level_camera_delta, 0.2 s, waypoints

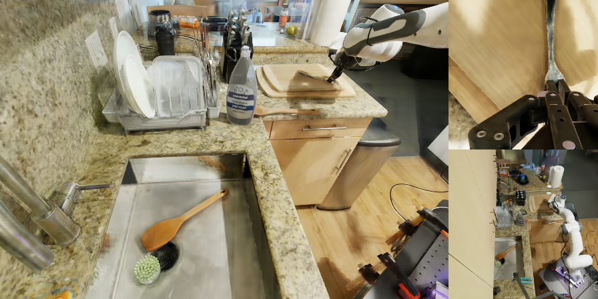R 519 447 984, -15 91 40, 56 -25 79, 8. Camera 670, 2 68 73, 100 -3 0

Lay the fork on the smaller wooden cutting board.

R487497499498500504525
